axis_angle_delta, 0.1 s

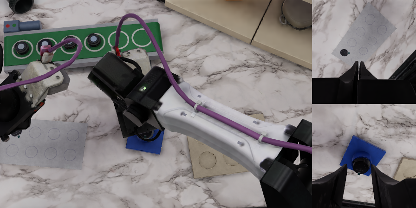R 278 43 58, 32 10 -94, 32 -95 1, 43. L 251 259 134, 24 -34 -91, -81 -59 1, 0. Camera 23 18 853, 35 0 -94, 3 -100 1

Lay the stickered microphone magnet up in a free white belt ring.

right position: -0.2 -0.4 -0.9; rotation: -0.63 0.77 0.06 0.7; gripper: 4.4
left rotation: -0.96 0.07 -0.28 0.1
